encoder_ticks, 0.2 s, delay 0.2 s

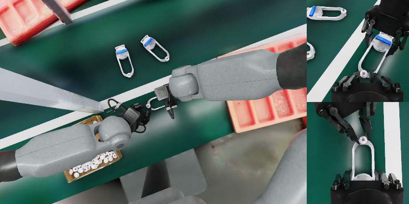R joints 49 49 -123 111 59 -26 -19, 361 -175 13, 0 17 -99, 100 1 0, 55. L joints -15 -66 86 -107 -97 30 -34, 358 -97 25, 25 -43 -86, -86 -50 0, 23. Camera 280 -111 871, 10 -2 -99, -35 -94 -2
2605,2602,650,3308,2724,1758,1833,55,1873,1294,3028,825,945,2386,1657,23

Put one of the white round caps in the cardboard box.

2605,2602,650,3308,2724,1758,1833,14,1832,1276,3075,826,925,2346,1668,2
